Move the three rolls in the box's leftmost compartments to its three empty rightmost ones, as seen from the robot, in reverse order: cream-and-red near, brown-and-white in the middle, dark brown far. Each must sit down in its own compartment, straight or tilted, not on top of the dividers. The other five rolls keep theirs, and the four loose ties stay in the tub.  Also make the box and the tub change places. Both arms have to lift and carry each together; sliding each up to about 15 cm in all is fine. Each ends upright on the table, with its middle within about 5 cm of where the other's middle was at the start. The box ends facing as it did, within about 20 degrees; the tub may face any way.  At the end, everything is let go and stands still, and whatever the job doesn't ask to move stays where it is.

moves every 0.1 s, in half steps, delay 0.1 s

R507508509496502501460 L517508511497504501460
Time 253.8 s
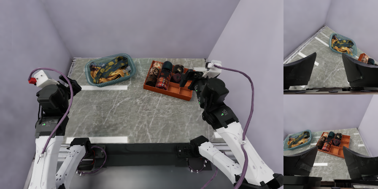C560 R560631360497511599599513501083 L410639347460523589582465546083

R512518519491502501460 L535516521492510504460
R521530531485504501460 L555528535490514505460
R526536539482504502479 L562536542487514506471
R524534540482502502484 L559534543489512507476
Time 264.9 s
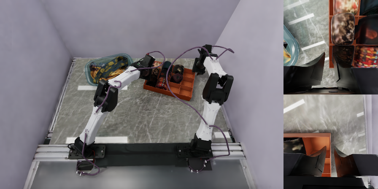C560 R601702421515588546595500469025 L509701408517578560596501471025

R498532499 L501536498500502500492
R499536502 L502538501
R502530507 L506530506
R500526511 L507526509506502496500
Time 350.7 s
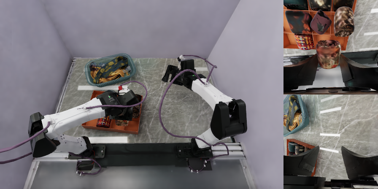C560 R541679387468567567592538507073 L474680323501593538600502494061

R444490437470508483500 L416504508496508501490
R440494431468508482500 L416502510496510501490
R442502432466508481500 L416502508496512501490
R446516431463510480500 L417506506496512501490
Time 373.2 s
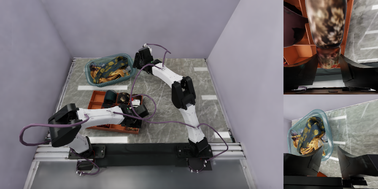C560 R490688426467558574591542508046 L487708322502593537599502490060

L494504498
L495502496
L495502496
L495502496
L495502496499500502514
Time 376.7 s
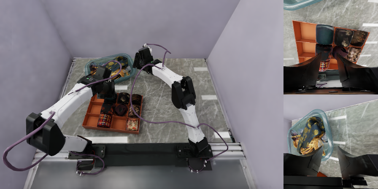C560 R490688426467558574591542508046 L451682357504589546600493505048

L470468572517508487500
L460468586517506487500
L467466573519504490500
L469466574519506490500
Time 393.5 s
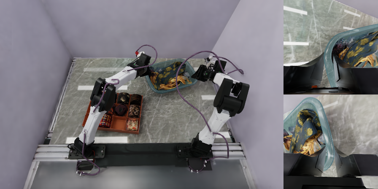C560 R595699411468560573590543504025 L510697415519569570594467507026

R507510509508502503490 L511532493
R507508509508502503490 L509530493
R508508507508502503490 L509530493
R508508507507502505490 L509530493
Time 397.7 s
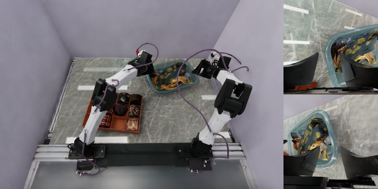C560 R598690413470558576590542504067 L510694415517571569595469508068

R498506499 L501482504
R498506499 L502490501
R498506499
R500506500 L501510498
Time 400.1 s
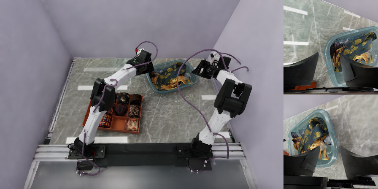C560 R598690413468558575590543505067 L510691416518569570594467508068

R481420470501502496500 L491434495
R456434446499502496500 L469450480501500504500
R436438430501504492500 L450462469499502508500
R425454426502506490500 L433462463503502510500
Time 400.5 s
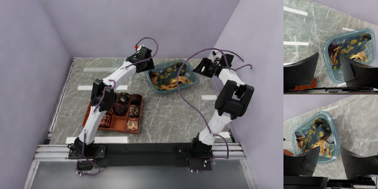C560 R597683410469558576590543504067 L509686415518570569594468509068

R417470429500506489500 L424440468511504506500
R423480438500508489500 L425422479518504502500
R432480441502510488500 L428418487523506500500
R436476443505512487500 L434428489523506500500
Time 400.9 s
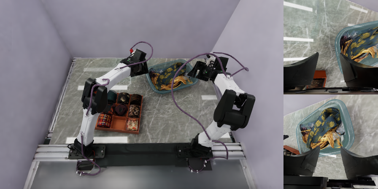C560 R584680399470560574592539505067 L498687407513574566596475509068

R436474443505512487500 L436440483521508501500
R436474443505514487500 L436448483518508502500
R438478443505514487500 L437450481518508502500
R439486440504516489500 L434450482520508503500
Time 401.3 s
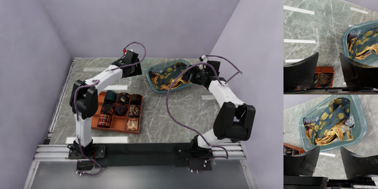C560 R572678389474562575594534505067 L487683402512572568597477507068

R442490438504516489500 L435452481520508503500
R442494436504516489500 L435456481520508503500
R444496437502518488500 L437460481520508503500
R446500438502518488500 L435464481519510505500
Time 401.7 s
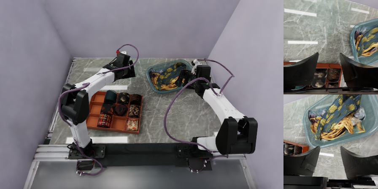C560 R560677380477562576596529505067 L477682397511571570598480505068

R449506437500520489500 L435470481518510504500
R452514434500520489500 L435472481518510504500
R454516432498522489500 L435474479519508505500
R456518433498522487500 L438478477519510505500
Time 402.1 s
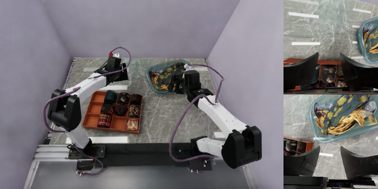C560 R548677371480562576597525505067 L466682392510569572598483503068

R458516434500522487500 L440480478519510507500
R462518435500524487500 L439480480519510507500
R466520435500524487500 L438484482519510507500
R468518437503526486500 L437488479517510506500
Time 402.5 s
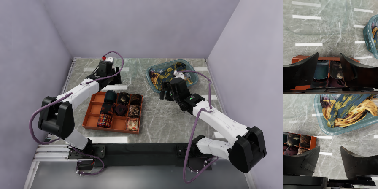C560 R535679360483563576598520505067 L456683387509568573599486501068

R467520439503526486500 L437490479517510506500
R466522441504526484500 L439490480517510506500
R467522443504526484500 L442492479519512507500
R465512449507526486500 L444494480519512507500
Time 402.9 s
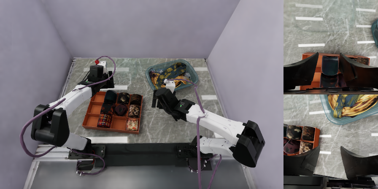C560 R525683349488566574599514503067 L445685382508566574599489499068

R462500452512526490500 L444496480519512507500
R459498453512524490500 L443496481518512509500
R461502454512524490500 L443498481518512509500
R461504454513524488500 L444500480518512509500
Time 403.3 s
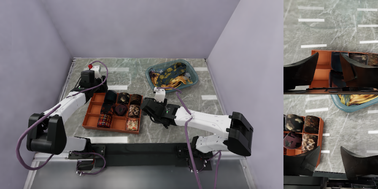C560 R514687339494567574600509500067 L435688377507565576600492498068

R464504453515522488500 L445500480518514509500
R466502454515520488500 L447500481516514508500
R487494472516518491500 L467494492517514506500
R493492478516516491460 L474492495515512505460
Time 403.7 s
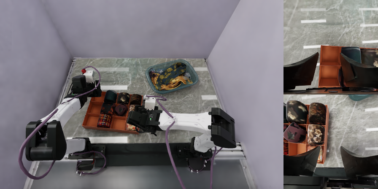C560 R503691330499568573600505496067 L425691372506563577600495496068

R495490483516514491460 L482492496515512505460
R490490481517512489460 L479492494515512505468
R490490481517510489486 L479492494515510505495
R497488486517508489490 L484490498513510505500
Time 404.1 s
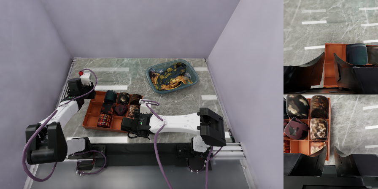C560 R499693325504568573600504492021 L421693370507562578600496494027

R504484495517508489500 L491490501513510505500
R507482498518506492500 L493488502511508504500
R507482498518504492500 L492490499511508504500
R507484498518502492500 L490490498511506504500
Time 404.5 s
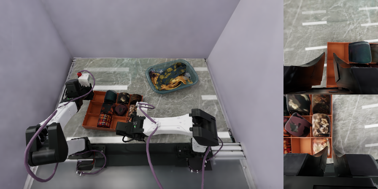C560 R496694323506568573599503489015 L419693369508561579600497493026

R503484499517502489500 L490492498511506504500
R502484501517502489500 L492492499511506504500
R508480503516502491500 L495488502511506504500
R513480505518502492500 L497486503511506504500
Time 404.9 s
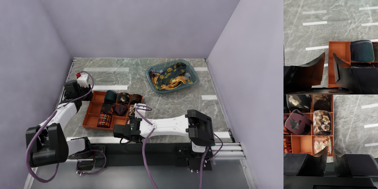C560 R494695321507568573599502489015 L418694368507561579600498493026

R518478509518502492500 L498486506511506504500
R516478510518500492500 L500486506512506502500
R516478510518500492500 L501488504510506502500
R514478509518500492500 L501488504510506502500
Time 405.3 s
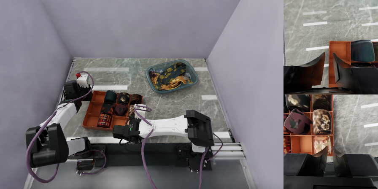C560 R494695321508568573599502488015 L417694368508560579600498492026

R511478510515500493500 L501488504508504503500
R509482512512500496500 L501490504506504502500
R507490511510500497500 L501494503
R506496506505500498500
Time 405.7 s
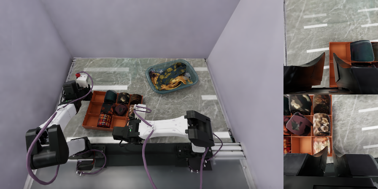C560 R495692321509563577599500488015 L417692369509558581599500490026

R503498503
hold
hold
hold
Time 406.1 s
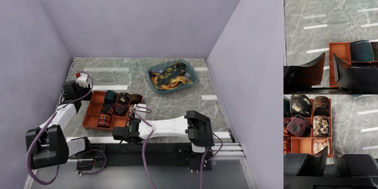C560 R496692322510561578599499488015 L418692369509557582599500489026

R505514504500500500494 L501514504
R507524509500500500494 L501524509500496500500
R509526512 L500526511
R509528512 L502530513
R504524512 L499528515
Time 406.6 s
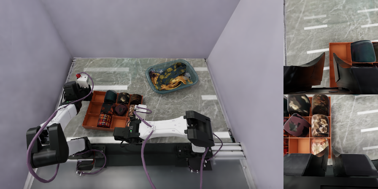C560 R496694322510561578599499488009 L417694369509556582599500489026

R505524515 L499526515
R506522517499498502500 L502526513498494499500
R505524515 L502526511496494499500
R502524511 L503526510
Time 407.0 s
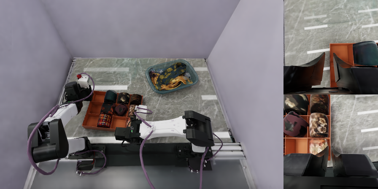C560 R497697323510561578599498489009 L417697371508556582599501490026

R497516509 L502524507
R497510508 L501520504
R502510507 L501516503
R506510506 L503514503
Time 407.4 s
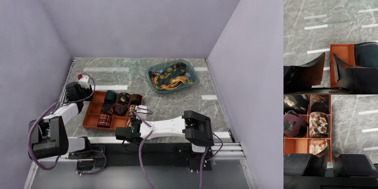C560 R496698323508561579599500490009 L417698372508556582599501490026

R506510506 L501514503
R508510507 L502516501
R506508506 L502514501
R503504503 L502508501
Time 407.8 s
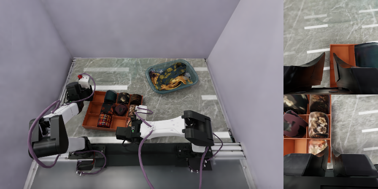C560 R497699324509561578599499490009 L417699372507557582600500491026

hold
hold
hold
hold
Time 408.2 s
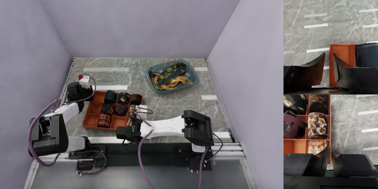C560 R497699324509561578599499490009 L417700372507558582600500492026

hold
R501502498498500499517
R501502498498500499517
R501502498498500499513
hold
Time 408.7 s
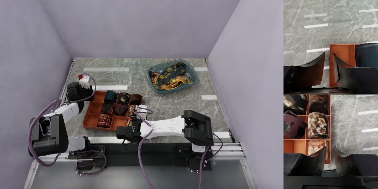C560 R497699324509561578599499490025 L417700372507558582600500492026

hold
hold
R500512500498500499489 L501510498
R500524500498500499489 L501522498
R502536501498500499492 L503536499
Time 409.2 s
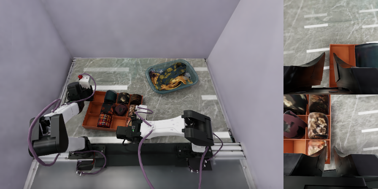C560 R497700324509561578599499490019 L417700372507557582600500492026

R502544501 L503542499
R500544500 L502534501
R496538501 L501524504506502502500
R494526500 L499508508508502501500
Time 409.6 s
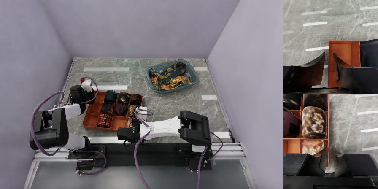C560 R498705324510561578599497490015 L418708371507559580600499492026

R494516500 L499504504
R494510500
R496508501
R498508499499502502485 L501502496500502500475
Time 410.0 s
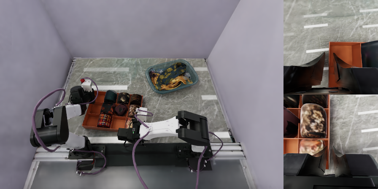C560 R498707324509561578599498490015 L418708372507557582600500492026

R498508499499502502485 L501502496500502500475
R500506500500502500492 L501502496498502499486
R503506499 L501502496
R504504499 L501504496
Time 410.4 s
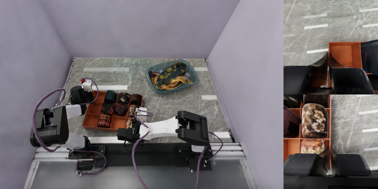C560 R497707324508561579599500490002 L418708372507556582600501490003

R503504499 L501504496
R503488499 L501486496
R503472499 L503470499
R501452498 L503450499
R498432499 L501430503
R496422501 L501418509
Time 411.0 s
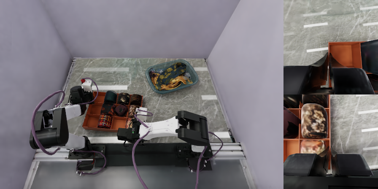C560 R498707324510562578599498489002 L418708370507560580600501491003

R494414504 L504408518510502497499
R495424507505498504498 L507418522512502496499
R497436508505498504498 L509432522515502495499
R497448508507498505498 L509442522515502495499
